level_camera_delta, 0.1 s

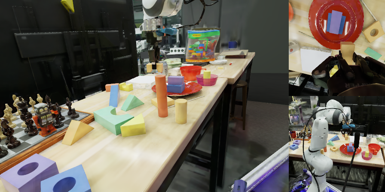R 44 131 832, -1 100 3, -30 3 -95, 36. Camera 275, -3 32 95, 100 8 0

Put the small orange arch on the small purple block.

R581485500497517499464
